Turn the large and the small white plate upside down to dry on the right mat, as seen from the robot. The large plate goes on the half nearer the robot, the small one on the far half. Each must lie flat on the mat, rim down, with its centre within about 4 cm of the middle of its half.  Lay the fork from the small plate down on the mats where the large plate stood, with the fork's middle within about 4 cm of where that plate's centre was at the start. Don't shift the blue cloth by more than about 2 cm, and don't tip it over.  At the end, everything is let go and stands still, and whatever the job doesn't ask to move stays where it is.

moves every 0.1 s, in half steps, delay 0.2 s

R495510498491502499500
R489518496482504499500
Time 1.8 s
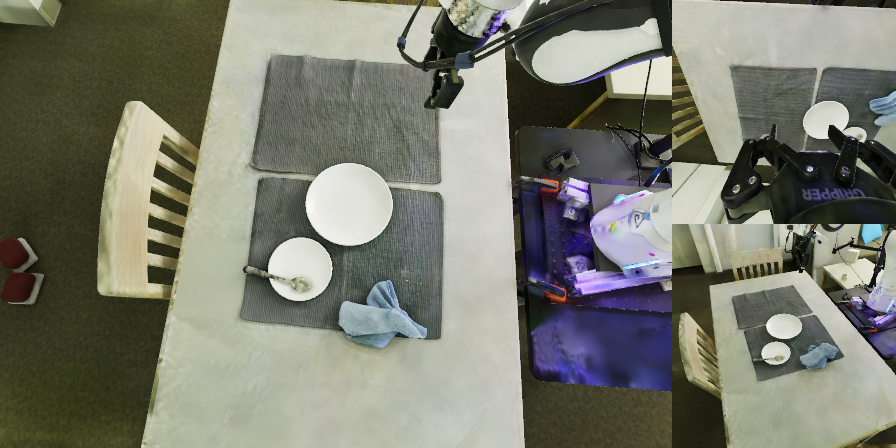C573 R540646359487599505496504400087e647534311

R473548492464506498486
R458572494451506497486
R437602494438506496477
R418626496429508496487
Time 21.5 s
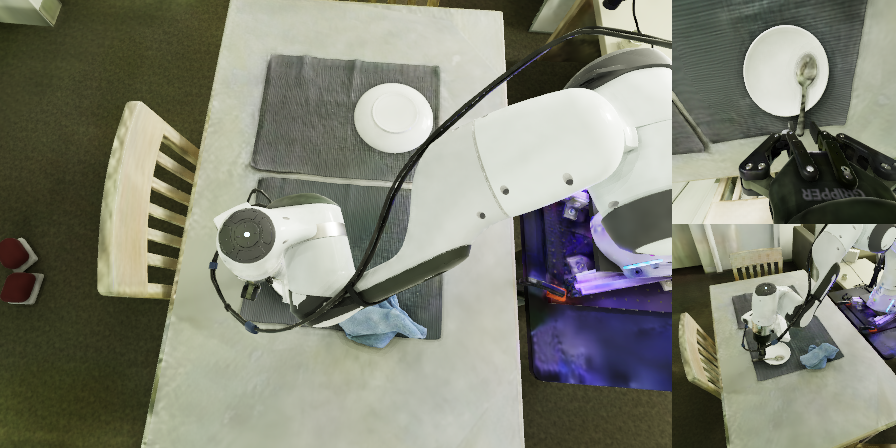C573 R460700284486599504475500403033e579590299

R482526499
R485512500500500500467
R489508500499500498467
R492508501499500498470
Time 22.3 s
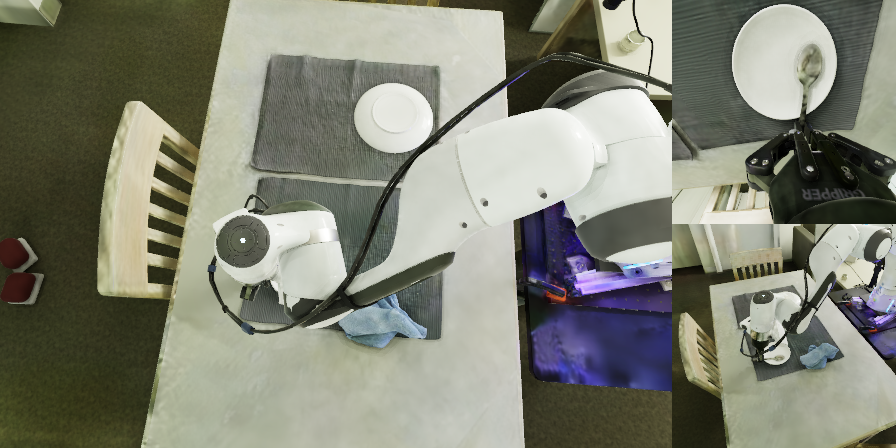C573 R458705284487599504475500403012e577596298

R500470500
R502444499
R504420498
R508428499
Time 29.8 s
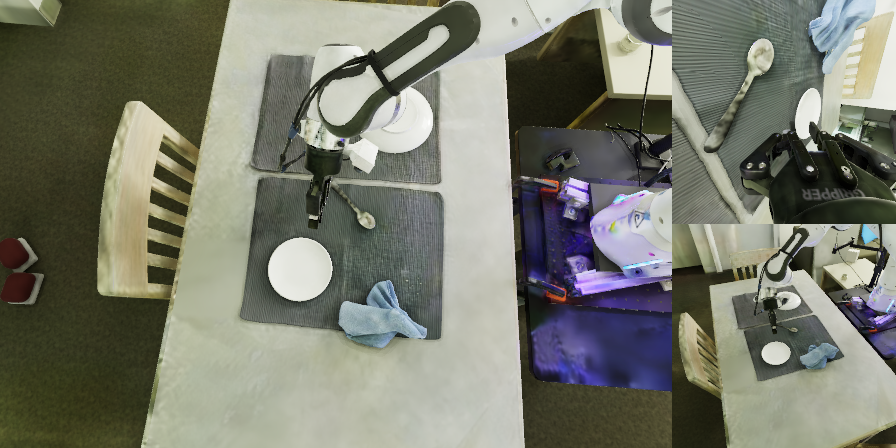C573 R487698308488563424485423438030e595589352

R475486513489488509500
R480480515495492509500
R487476514499492507500
R492476517499492507500
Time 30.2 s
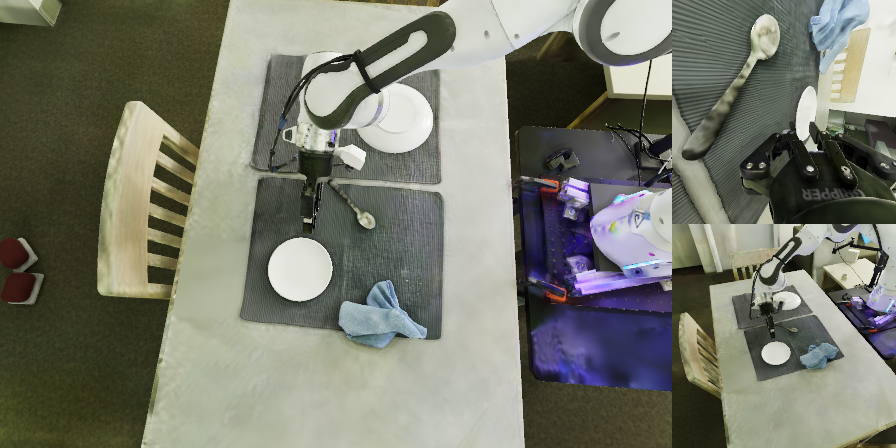C573 R484700307490556418489417445030e593599353

R494476518501492506500
R496482515501494506500
R498488512
R502496506
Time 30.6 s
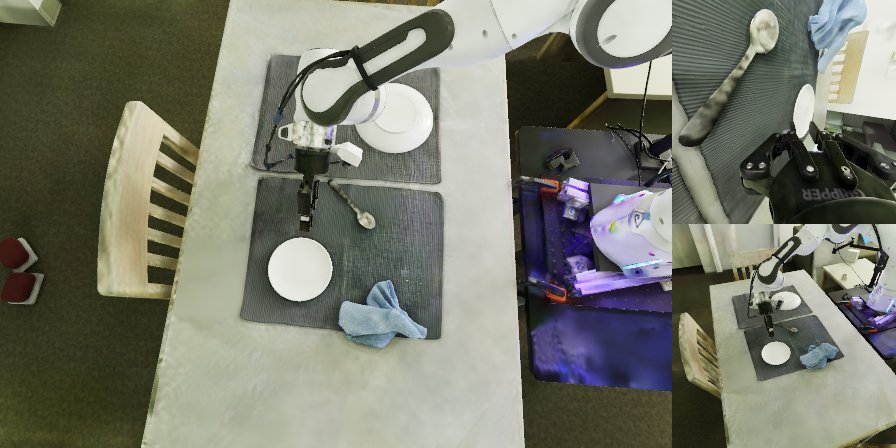C573 R483698308491556418492417444030e592599353

R503500503
R504502500
hold
hold
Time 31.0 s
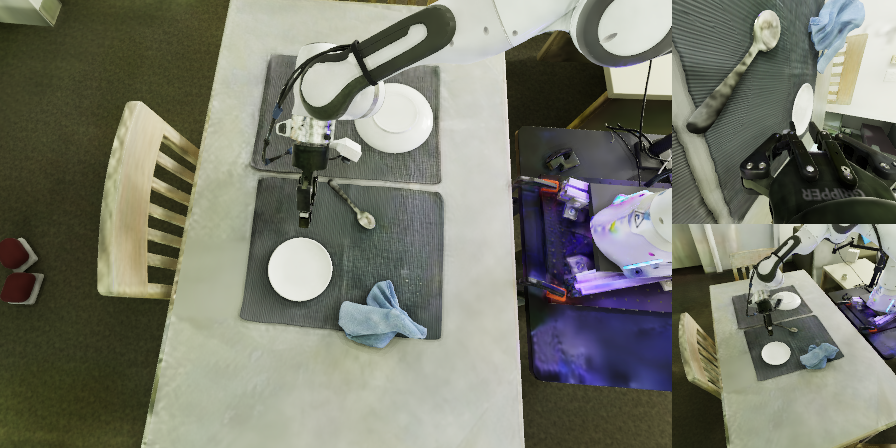C573 R483697309491556418494417444030e593600353

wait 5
R500510489496500500500
R499522478489500500500
R498532475487500501500
R495536474486500502500
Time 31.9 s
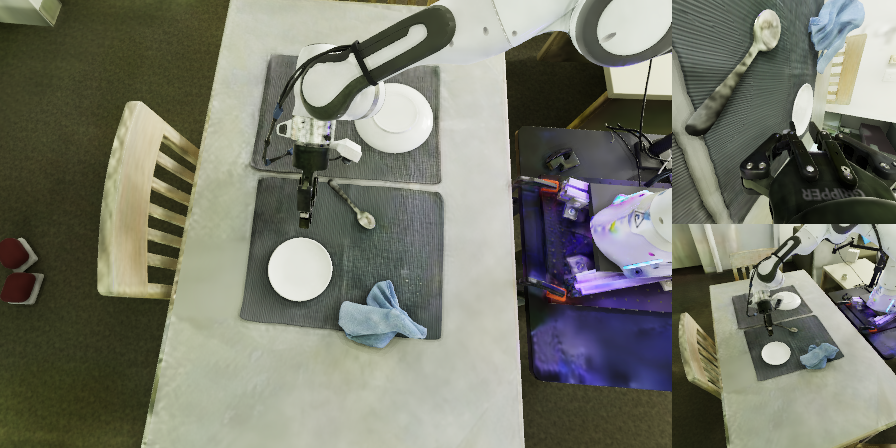C573 R483698308491555417494416445030e593601354

R490532482490502502500
R486526488492502501500
R484514494494502502500
R483508496
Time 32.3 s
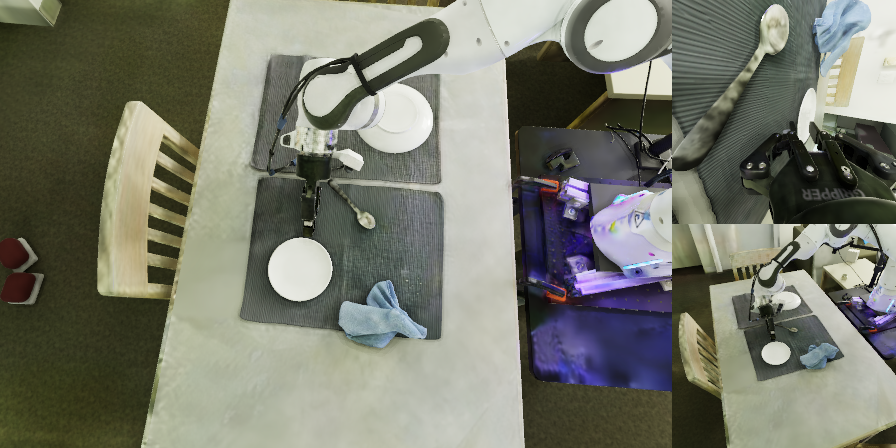C573 R485703305492551415494414449030e592605354

R486508497
R488508497
R488508497
R488508497
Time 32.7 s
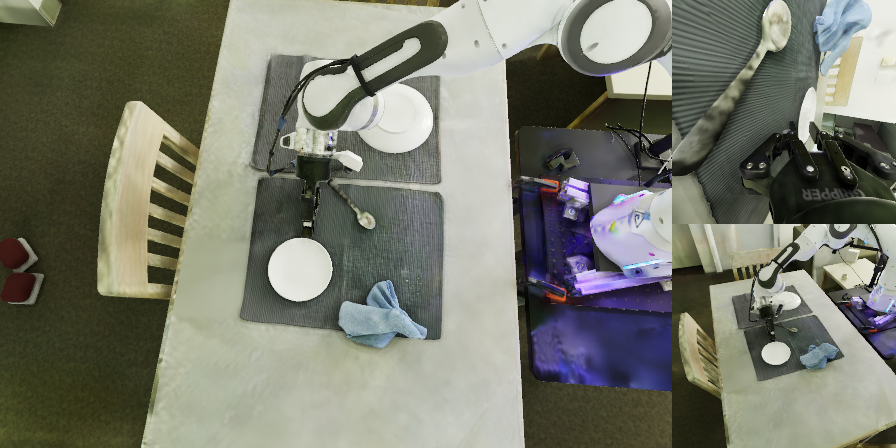C573 R484703305491550414494414450030e592607354

R488508497
R490508498
R495508498
R498508501
R503508501
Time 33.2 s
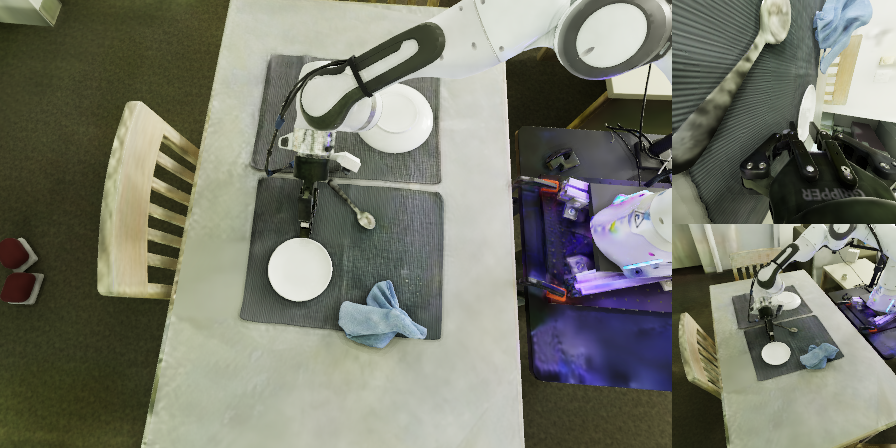C573 R482703304490549413495413451030e591608353

R503508503
R503508503
R503506503
R503506503
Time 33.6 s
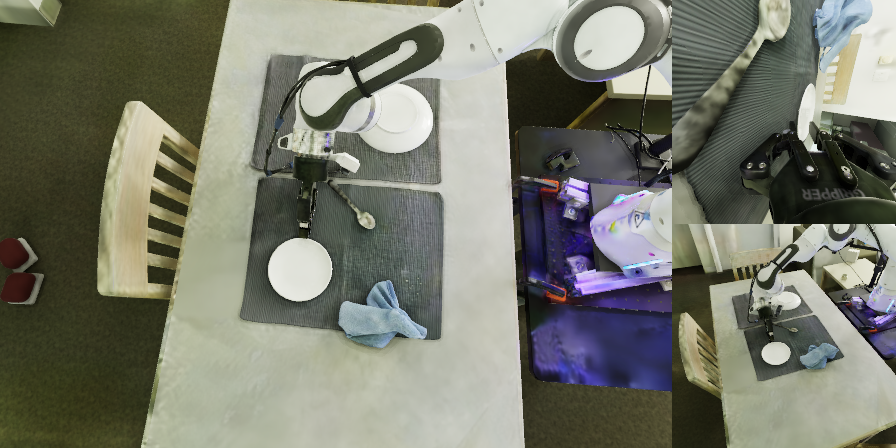C573 R482703304490549413495413451030e591608353

R503506503
R503506503
R503506503
R503502501
R504498498
R502498490
R500498480
R500498474
R500500470
R500500474
R501500478
R503500486
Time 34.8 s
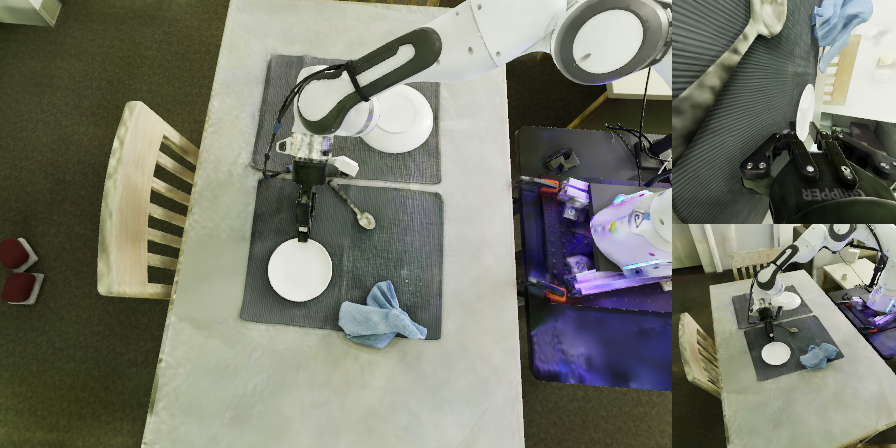C573 R482703301491549413495413452030e590608352

R504500489
R504500494504504498470
R504500494504504498470
R506498493502504499472
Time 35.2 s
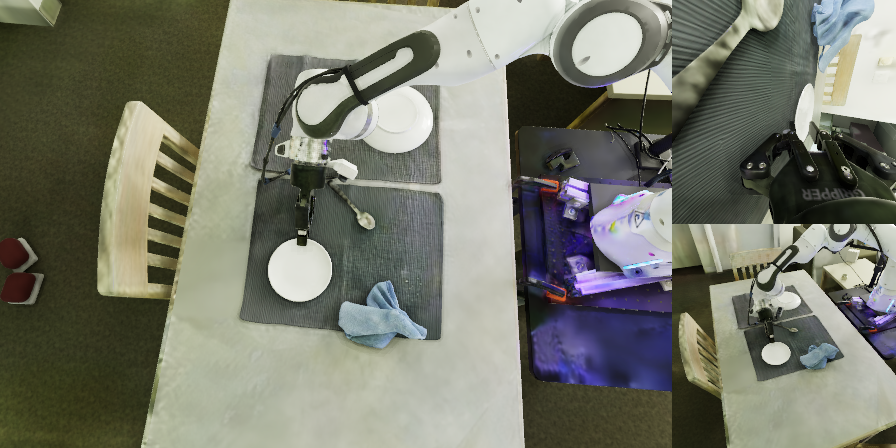C573 R481704300491549413495413451022e590608351

R503490492500502500483
R506486493499502498492
R506486493499500498495
R507488497500500500495
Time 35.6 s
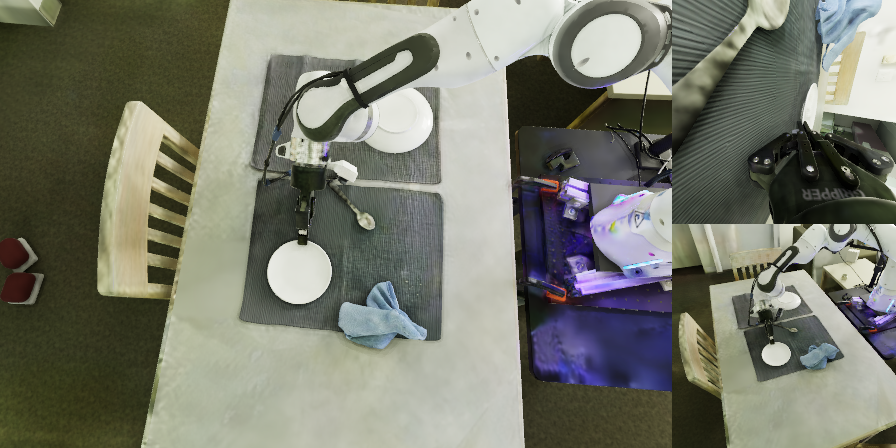C573 R481704299490550414494413451005e590608351

R505488502500500500495
R502470506
R502452506
R500428504
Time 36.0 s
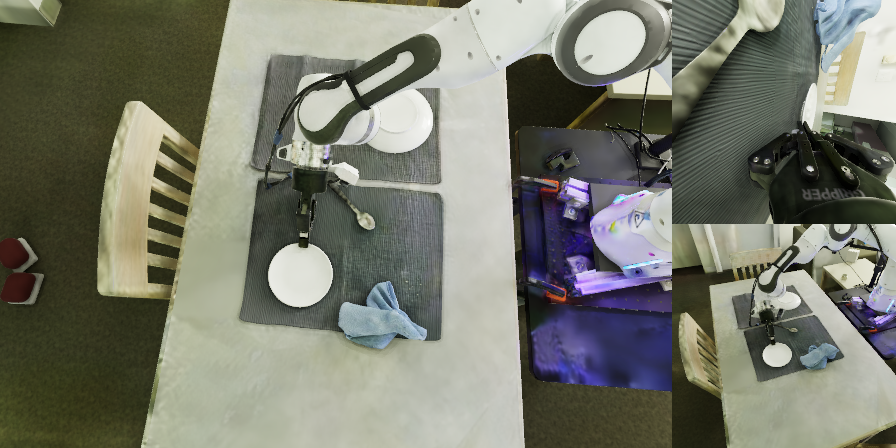C573 R482704299490550414494413450005e590606352

R497410503
R498426501
R500448500
R502470499
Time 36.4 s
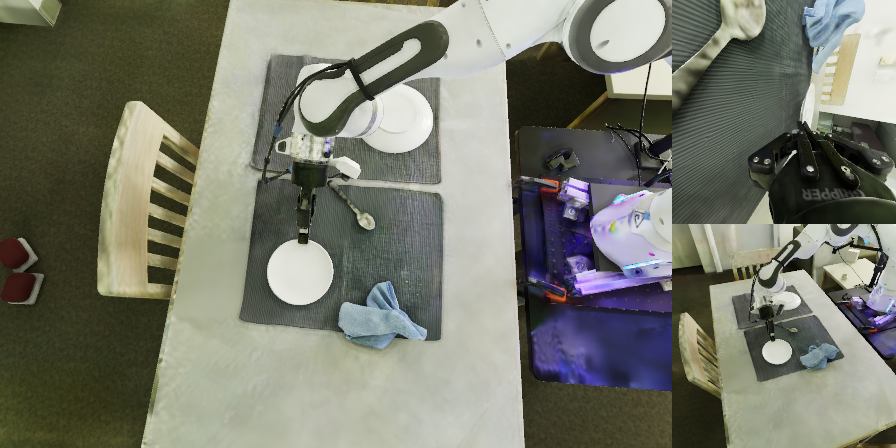C573 R482694299490551414496414449004e592601352

R499484498
R497488499
R496488500
R496490502
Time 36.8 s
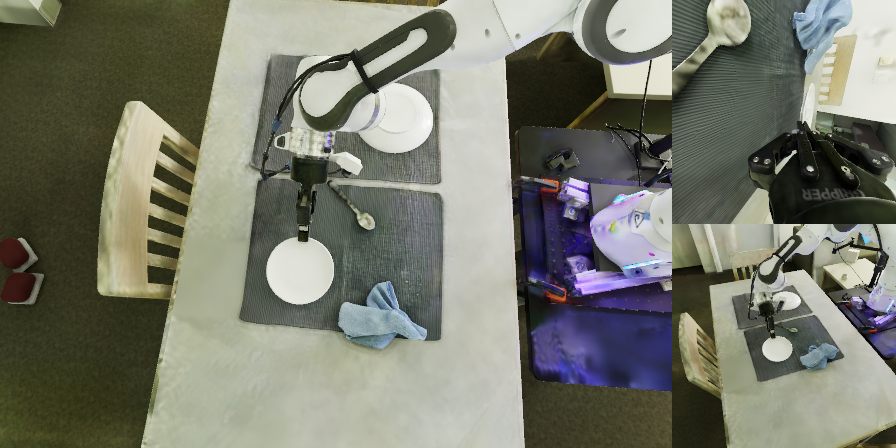C573 R482693299490551414495414449004e593598353

R496490502
R498492501
R498494501
R498496501
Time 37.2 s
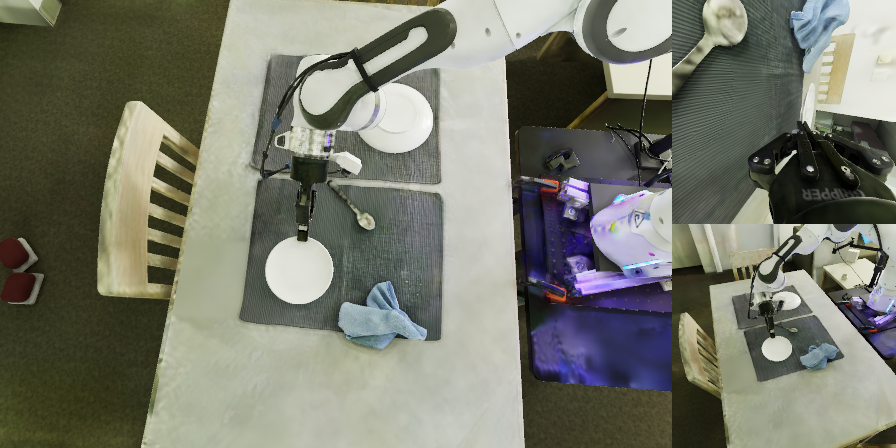C573 R482692299490550414494413450004e593598353

hold
hold
hold
R497502499
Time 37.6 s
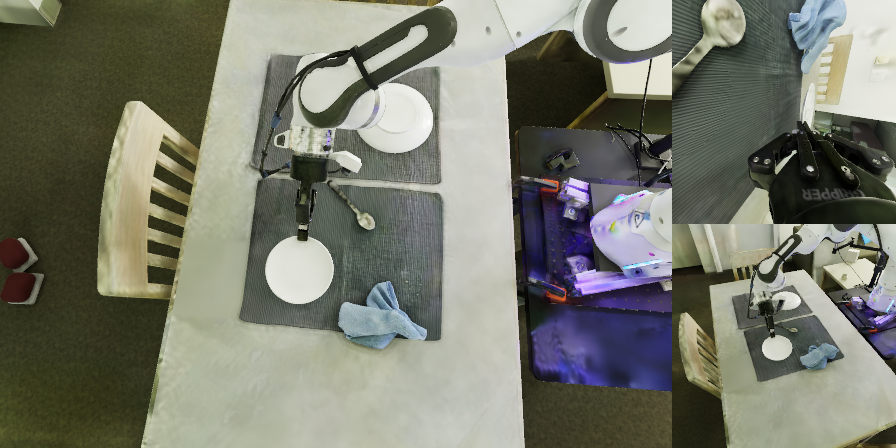C573 R482691299490550414494413451004e593598353

R497504499
R497504499
R497504499
R497504499
R498488505510500498495
R498474510518500497495
R497448534537498495495
R498430557556496493495
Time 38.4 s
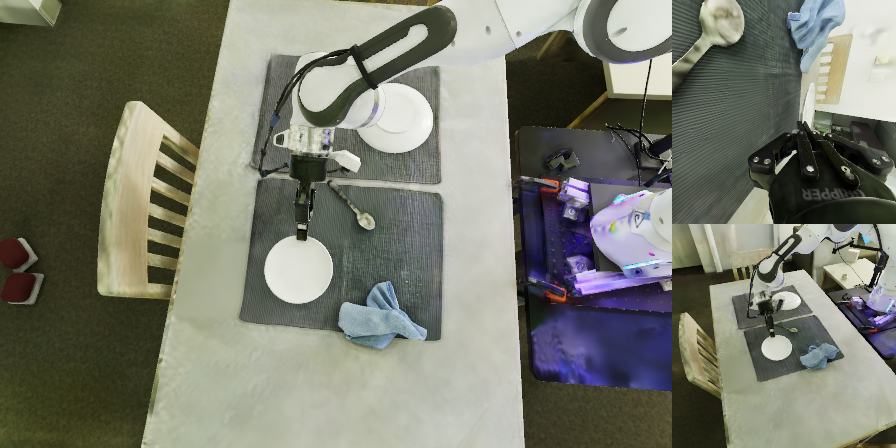C573 R481689300490551415493414449004e593594351

R502414586577494493495
R505404604592494491495
R511404613598494491495
R515408617603494491495
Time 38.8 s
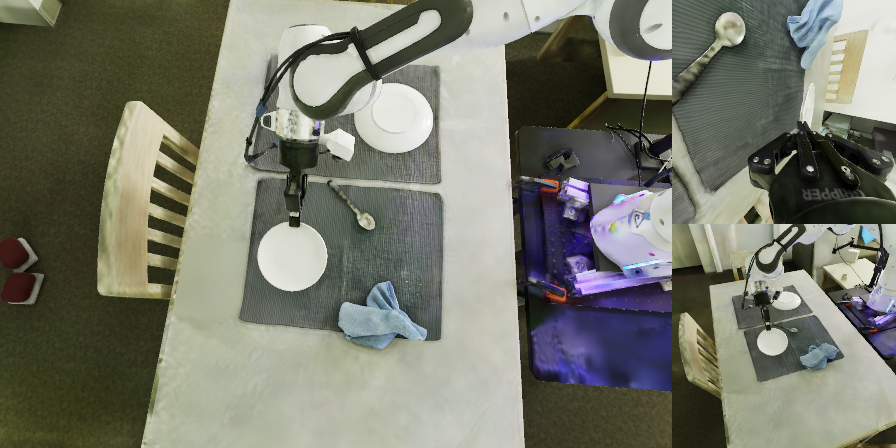C573 R478679308493571430493430429004e593584345

R516424615603494491495
R516436613601494492495
R511454608599494492495
R507464603597494493495
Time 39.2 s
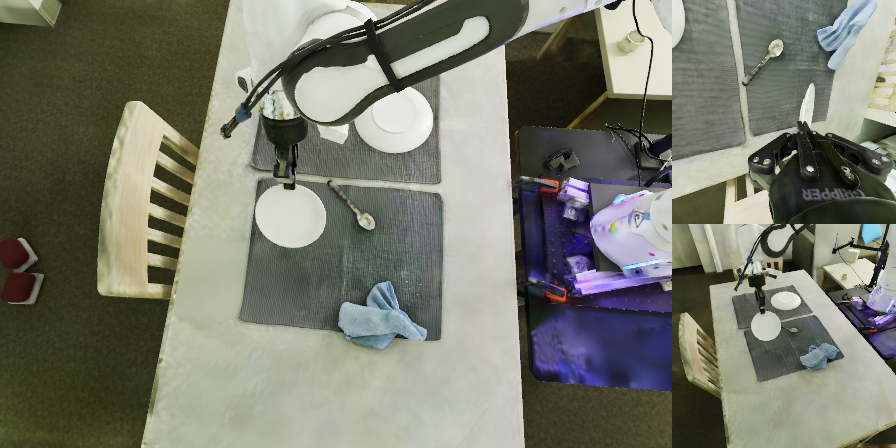C573 R478663325498598478493478403004e595568329

R504478601597494493495
R502488597596494496495
R500502598596492496495
R501512595596492496495
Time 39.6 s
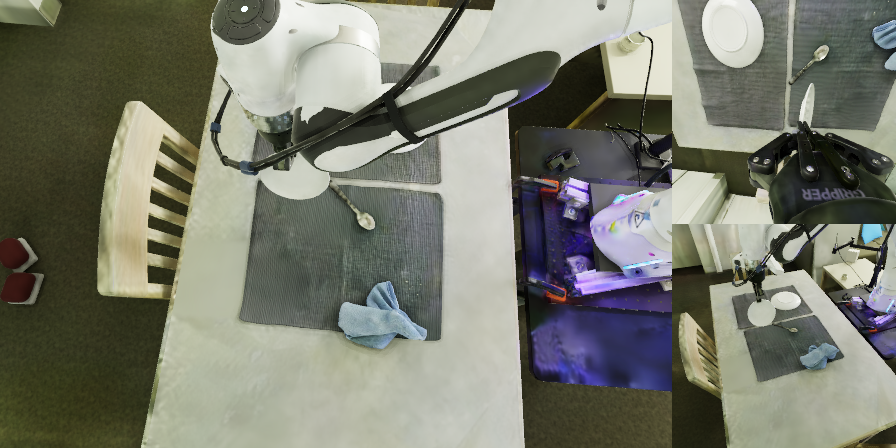C573 R478659336501598520495520402004e594564319

R503530599596492496495
R503546599594490497495
R503568603594490497495
R502580606594488497495
